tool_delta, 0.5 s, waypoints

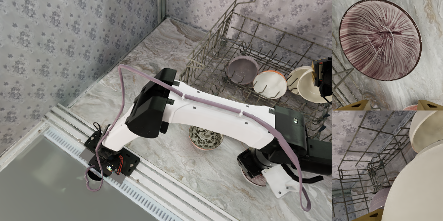R 446 459 434, 8 56 82, 27 78 -56, 11. L 252 567 193, 18 96 20, -84 26 -47, 37. Camera 706, 1 85 53, 100 -1 0

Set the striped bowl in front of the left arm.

R515488515514502486489 L517505519493507503501
